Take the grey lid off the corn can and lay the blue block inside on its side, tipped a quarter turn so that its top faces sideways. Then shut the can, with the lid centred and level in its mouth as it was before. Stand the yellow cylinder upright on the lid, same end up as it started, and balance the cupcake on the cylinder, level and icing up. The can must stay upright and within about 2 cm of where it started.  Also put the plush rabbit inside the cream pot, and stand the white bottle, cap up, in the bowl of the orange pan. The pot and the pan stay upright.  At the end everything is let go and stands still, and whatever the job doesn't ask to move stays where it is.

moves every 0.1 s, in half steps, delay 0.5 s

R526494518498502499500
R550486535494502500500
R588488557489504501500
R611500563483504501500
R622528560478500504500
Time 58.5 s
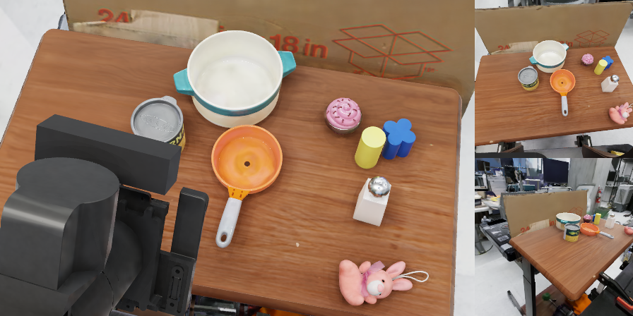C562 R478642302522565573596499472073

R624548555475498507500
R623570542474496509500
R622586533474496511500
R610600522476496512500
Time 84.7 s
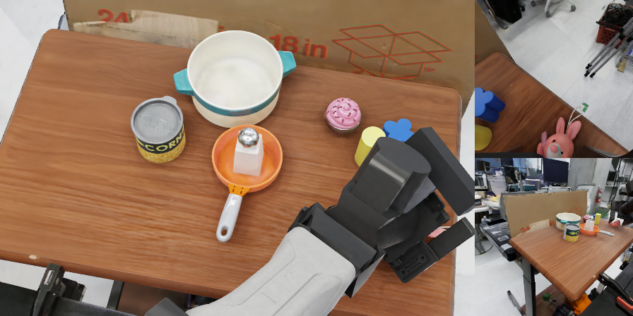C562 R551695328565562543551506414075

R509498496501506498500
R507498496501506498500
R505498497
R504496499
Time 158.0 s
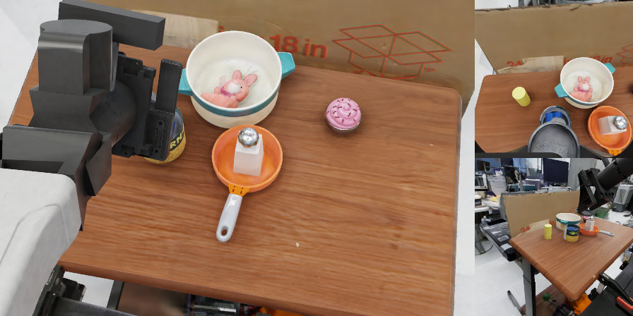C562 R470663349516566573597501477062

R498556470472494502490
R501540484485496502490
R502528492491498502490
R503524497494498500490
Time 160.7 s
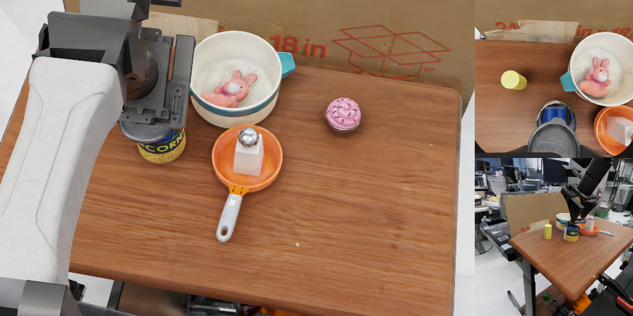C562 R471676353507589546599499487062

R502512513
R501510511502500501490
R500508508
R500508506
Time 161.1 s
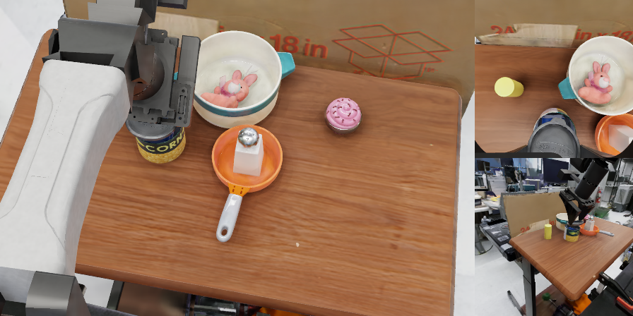C562 R472679356507587548599499486062

R501504504500500500490
R499504504
R499504502
hold
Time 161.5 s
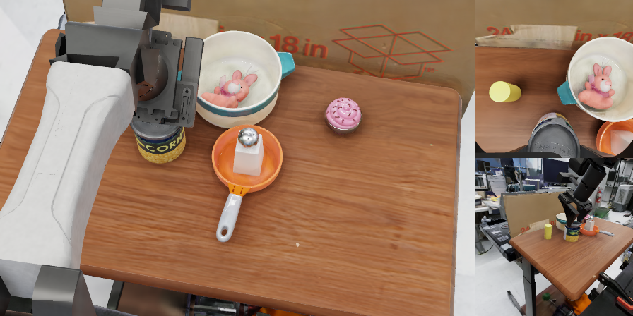C562 R473682357508587548599499486062

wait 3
R501502504
R501502504
R500502506501500498490
R500502506502500499490
R500500506
R502500509
R500500508
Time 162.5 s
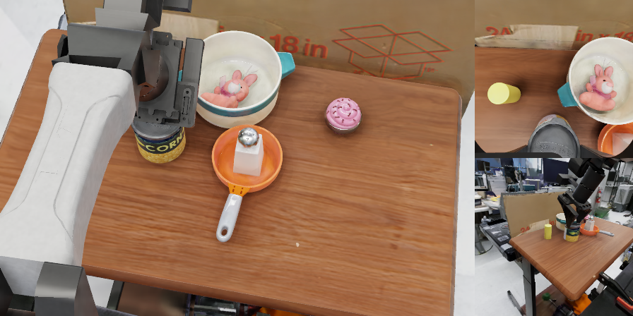C562 R473683358507587549599499486062

R500500508502500499490
R501500504
hold
R499500502502500499514
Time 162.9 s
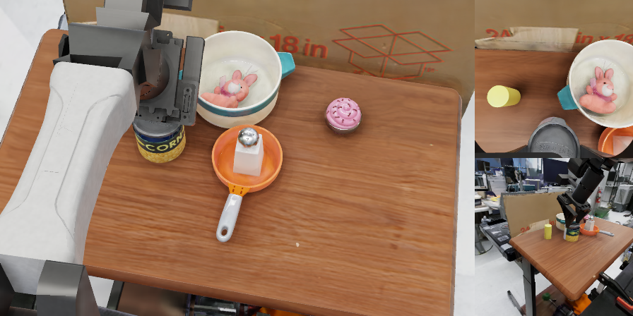C562 R473683359507587550599499486062

R499500502502500499513
R500500500500500500511
R499492502
R499488504
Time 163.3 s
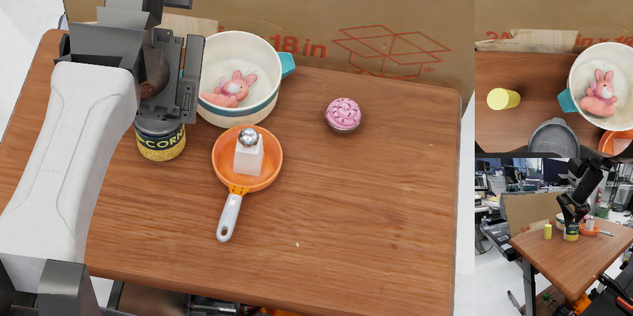C562 R473683359508586550599499486062

R499488504
R499478502504500499500
R501472498
R499460487
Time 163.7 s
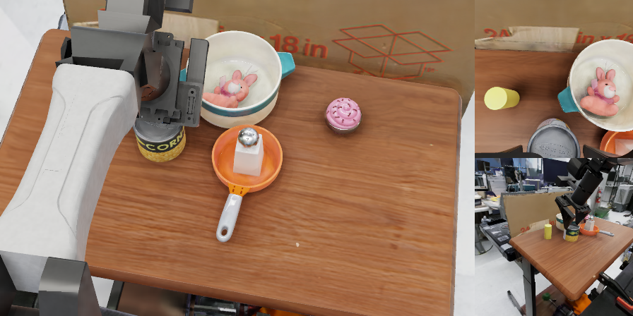C562 R473685359508586550599499486075

R497446480
R495436467500500500500
R493426460498500499500
R494422457498500499500
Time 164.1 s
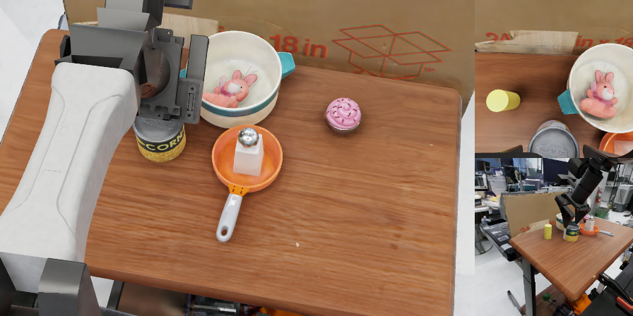C562 R473684360508586551599499486075

R494432455496500501500
R495446461
R495458467496500501500
R497464476
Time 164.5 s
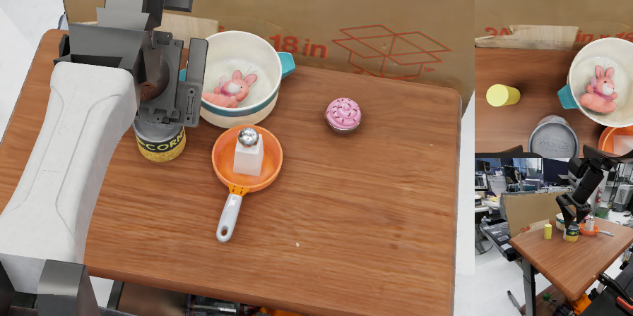C562 R473683358507587549599499486075

R497464482
R497462489
R498462491
R498460493
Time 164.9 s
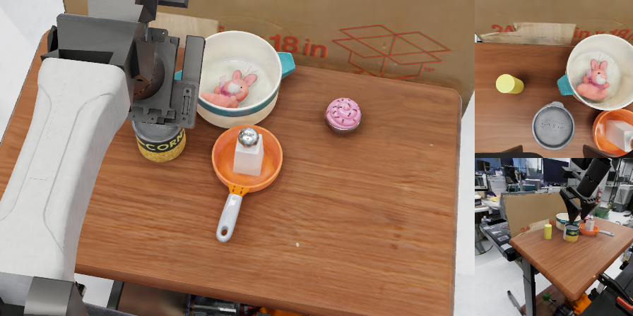C562 R472677353507589546599499486075

R500460494506500500500
R499464496
R499472498
R499488498
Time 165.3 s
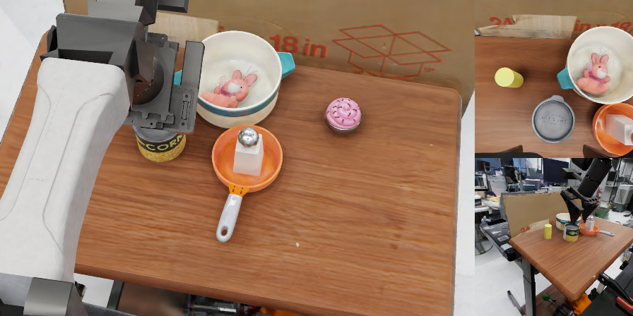C562 R472677352507590544599499486075

R501504498
R501512498
R501512498
R500512500
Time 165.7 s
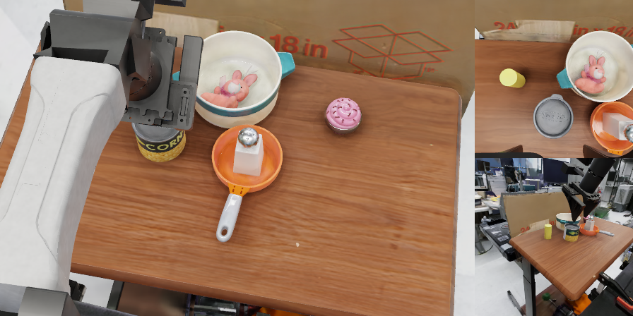C562 R472673351507588546599499486075

R500510500
R500510500
R500510500
R500510500
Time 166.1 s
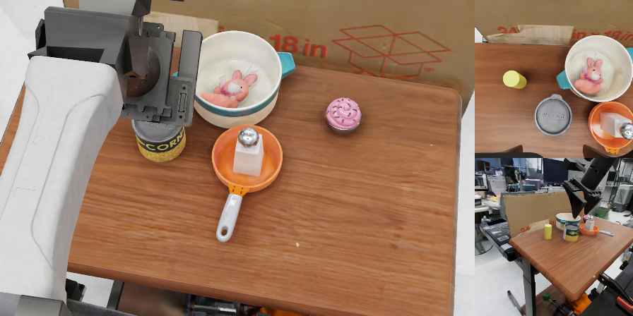C562 R472671351507588547599499486075

R500510500
R500510500
R500510500
R500510500
R500510500
R500510500
R500508500
R500506500
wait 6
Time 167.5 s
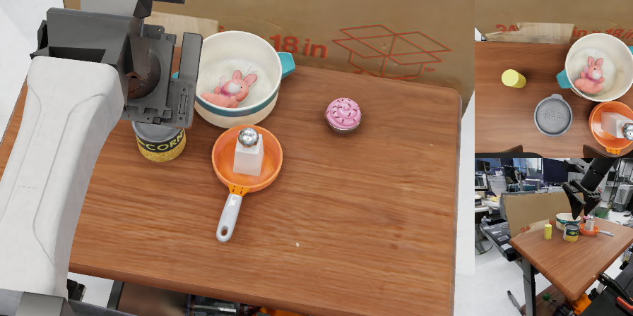C562 R472672351507588546599499486075

R489486518509498498493
R475476535515494498493
R462464560528492498485
R448452581537488496485
R440456593542486498491
R443464596542488498505
R457486583534492499500
R472510569525494499500
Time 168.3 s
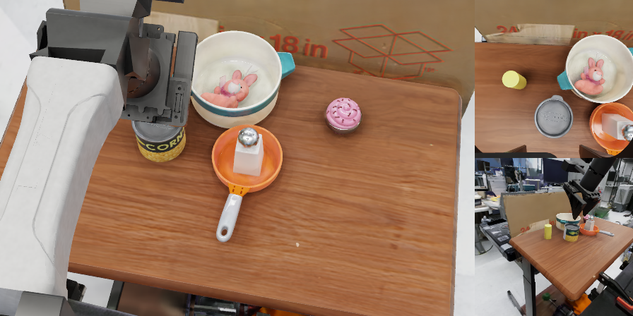C562 R471672353507587549599499487059

R482530549515496500500
R488536534508498500500
R490534526
R489528522
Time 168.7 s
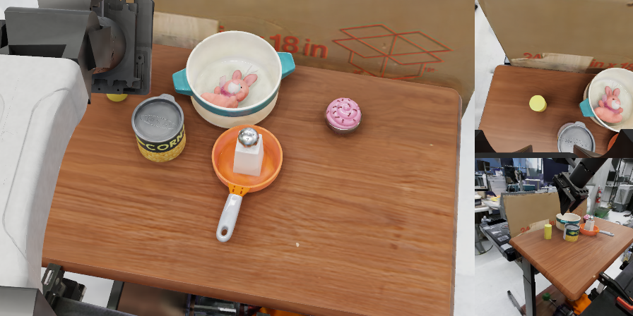C562 R461668364504577563600499494051

R488520519504498501500
R489516518
R489510516
R490502514
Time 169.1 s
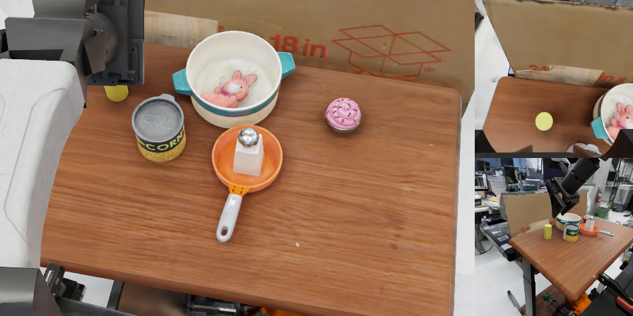C562 R460673369503575566600499495051

R490492512
R490490512
R489492509
R490492507
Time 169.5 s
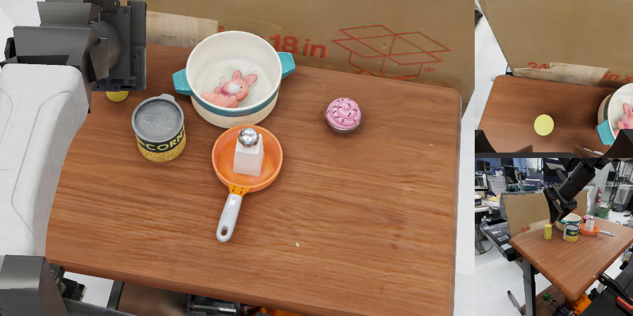C562 R460679370503576565600499496051

R490492507
R492494506
R494494505
R499496504
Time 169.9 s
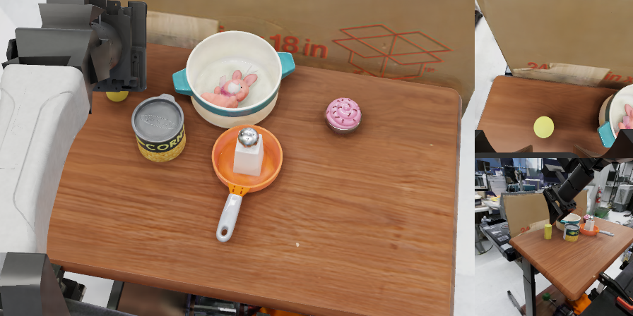C562 R460679371503575566600499496051

hold
hold
hold
hold
hold
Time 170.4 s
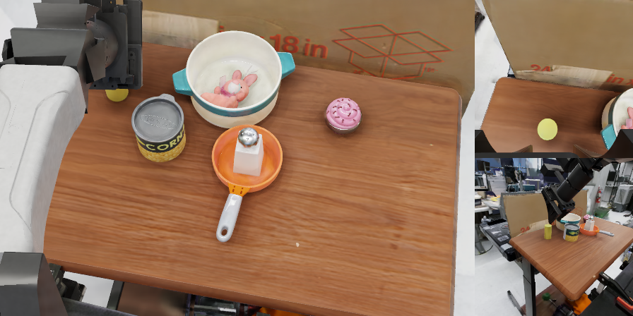C562 R459679372503574567600499497051

hold
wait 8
R498512506
R496522515502500501500
R493534525504500499500
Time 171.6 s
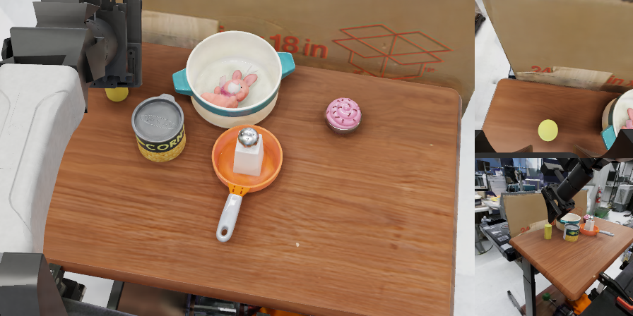C562 R458678372502574567600500497051

R490542528506498500500
R490538528506498500500
R488534526506498500500
R489526518
R490520512
R491514508
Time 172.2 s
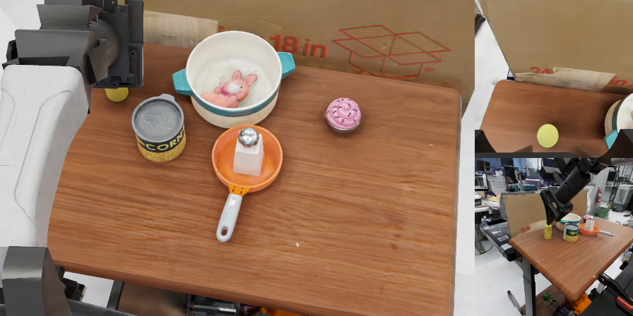C562 R458683375502573568600500496051

R493514502500500500500
R492518498
R493520494
R493516494
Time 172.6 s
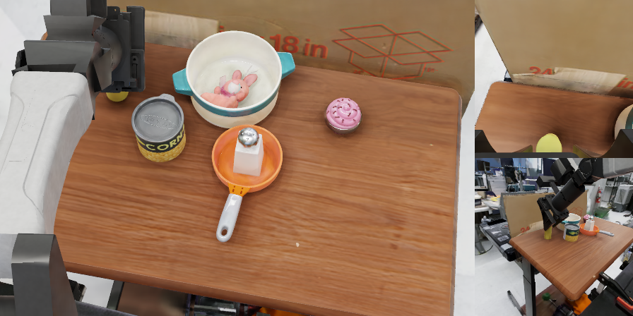C562 R458687377502572569600500497051

R493510496
R493508496
R495508496
R497508495
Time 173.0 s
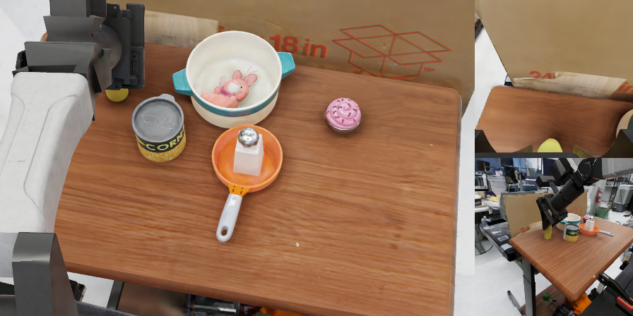C562 R458688379502571570600500497051

R501508496
R504508495
R504508495
R501508496
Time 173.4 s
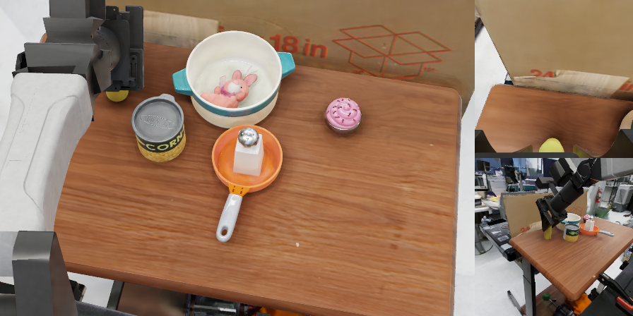C562 R457688378502571570600500497051

R501506496
hold
hold
hold
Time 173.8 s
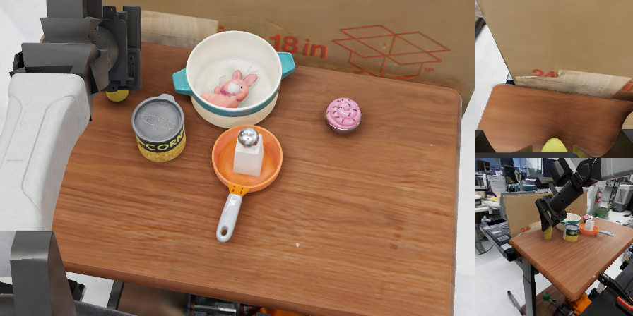C562 R456689378502571570600500497051

R501496502
R501496502
R501496502501500498495
R501496502501500498495
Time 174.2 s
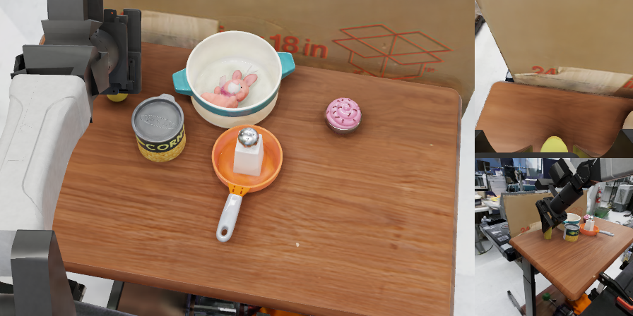C562 R456690378502572569600500497051

R501496502500500500489
R501496502500500500489
R501496502500500500489
R502496501500500500489
R500496500500500500489
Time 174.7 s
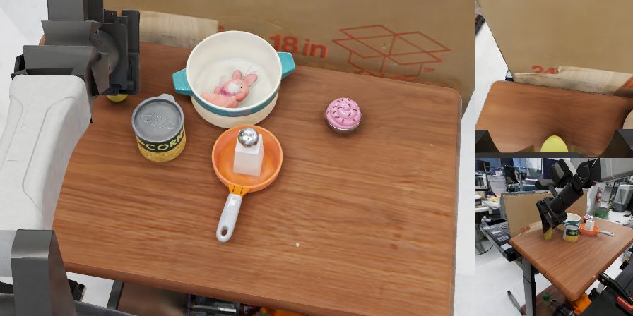C562 R456690378502572569600500497043

R501496498500500500489
R500496500500500500489
R500496500500500500495
R500496500500500500495
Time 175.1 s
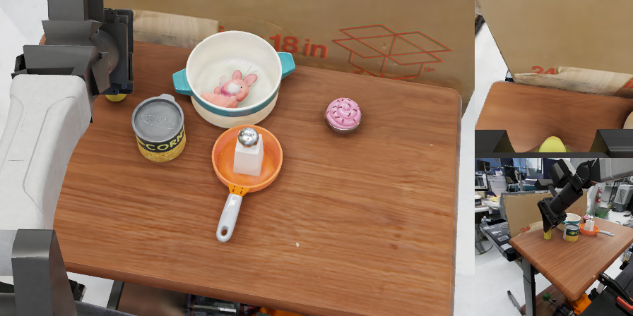C562 R456690378502572569600500497028

R500480500504500499495
R500466500506500500505
R505436497511500499500
R508408494513500499500
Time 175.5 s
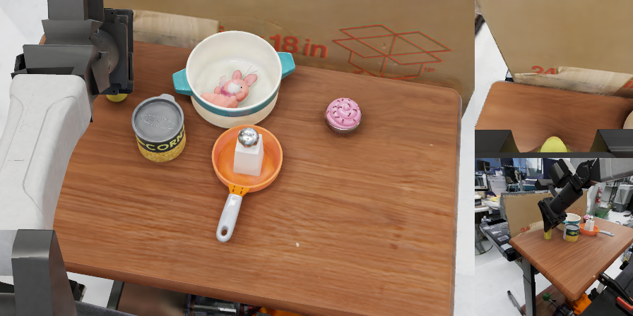C562 R456690378502572569600500497026

R514374479515502498500
R518346468517502499500
R528336448517504499500
R536342431513506499500
R545374409504508499500
R545404394498510499500
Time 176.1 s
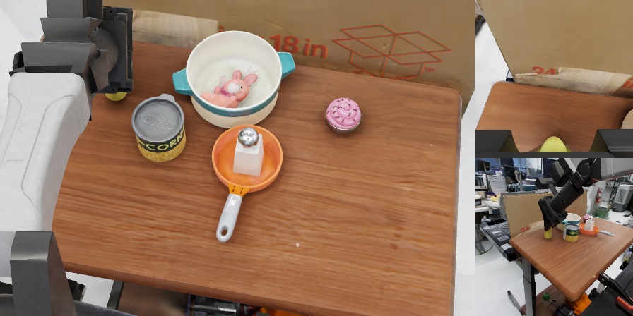C562 R456687377502572569600500497027

R542448389491510502500
R537474394489508501500
R531502422489506501500
R522516444491506502500
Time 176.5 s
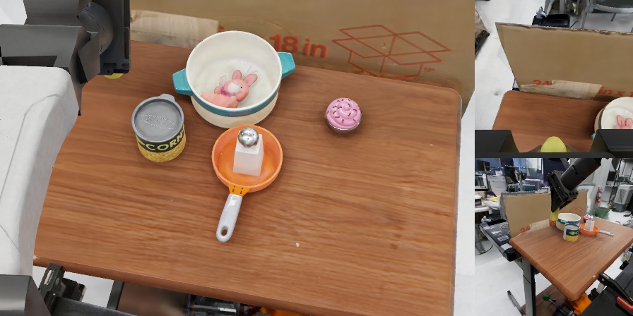C562 R460665371504567574600501495027

R514524473
R510526488
R508514502504500499500
R509506513509500498500
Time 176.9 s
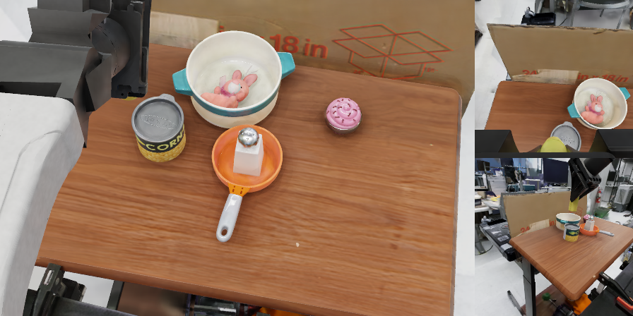C562 R467657356508570571599501489027

R508504517509500498500
R508512515507500498500
R508518509
R507522506
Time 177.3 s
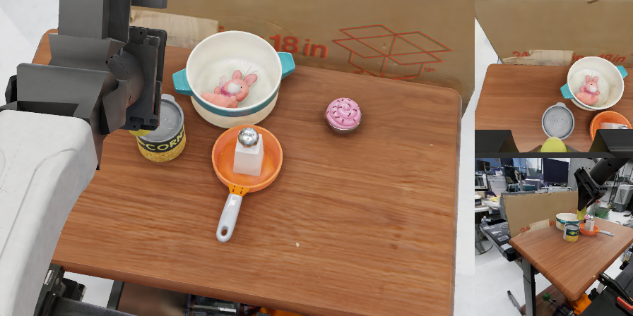C562 R470665350509575566599500487027

R505518504
R505514504
R505510504
R503508503
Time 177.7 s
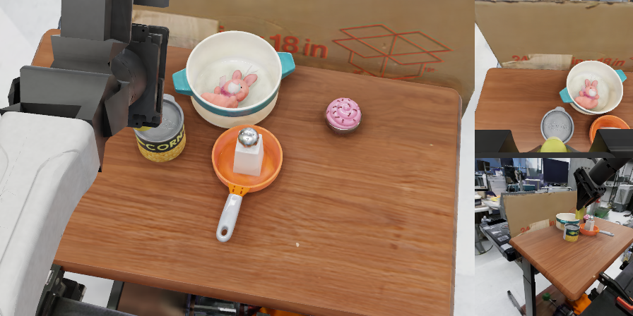C562 R470664352509573568599500486027

R504510501
R504508501
R504502501
R501496502
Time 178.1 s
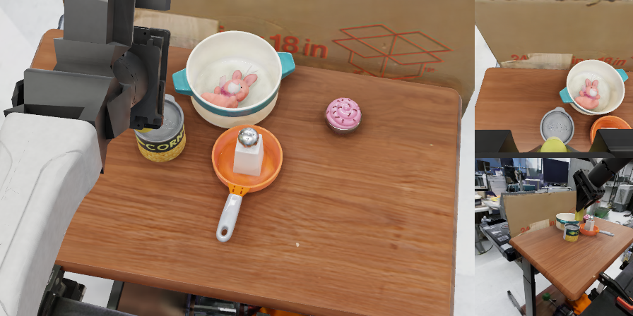C562 R470666352509573568599500486027

R501496502
hold
hold
hold
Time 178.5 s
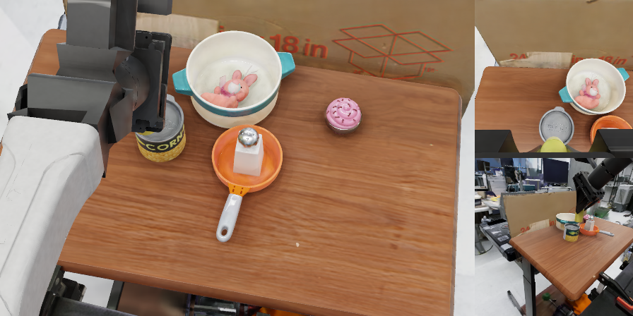C562 R471667352509573568599500486027

R500506506
R504514514502502501500
R507522525504502499500
R509528534506502500500
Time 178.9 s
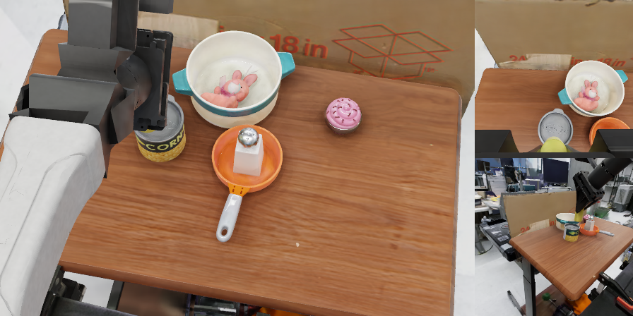C562 R471667353509572569599500486027

R510530532506502500500
R509526528
R507520521
R504518514502502501500
R504518509
R501518504498502501500
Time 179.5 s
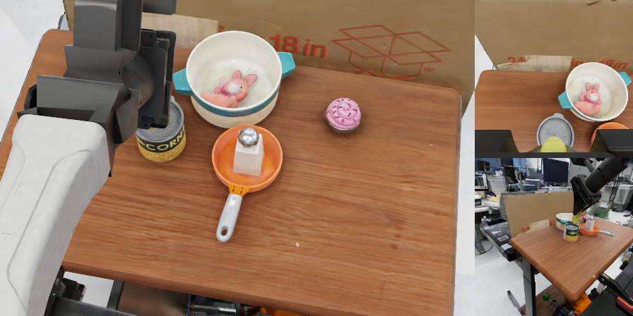C562 R472670356510571569599500486027

R501518502
R500514500
R500510500
R500508500
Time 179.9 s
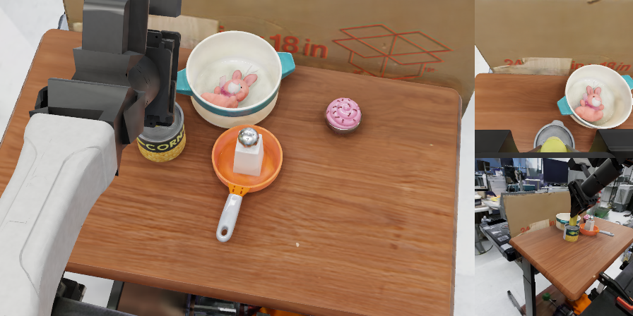C562 R473673358510570571599500486027

R500508500
R500508500
R500506500
R500506500
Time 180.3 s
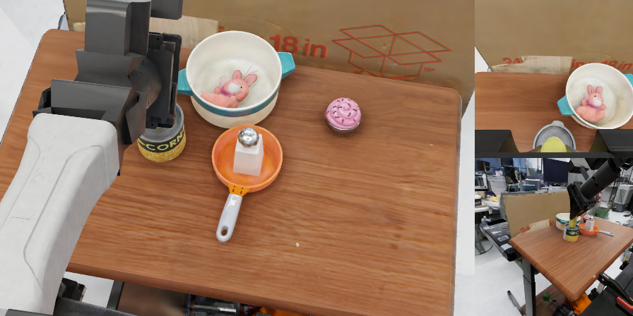C562 R473675359510571570599500486027

R500506500
R500504500
hold
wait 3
R500502500
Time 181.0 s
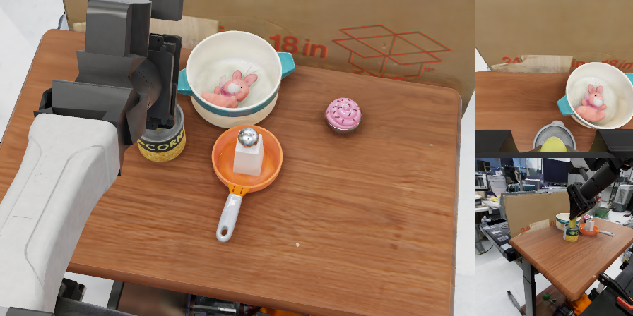C562 R473676359510571570599500486027

R502506501498500499500
R502506501
R500504500
R500500500500498500525
R500498500500498500524
R500498500500498500516
hold
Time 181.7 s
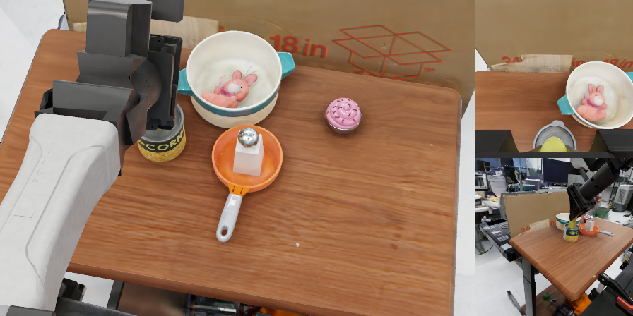C562 R473676359510571570599500485027

hold
hold
hold
hold
